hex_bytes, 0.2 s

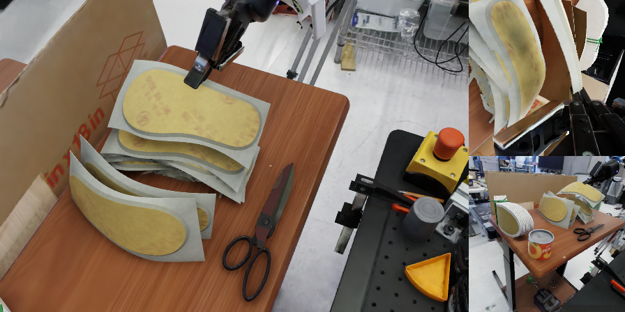R -52 514 500, -55 49 -68, -16 -85 -49, 5. Camera 670, 0 81 59, 100 0 0

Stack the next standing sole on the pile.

80979B84A7A780A812FF8
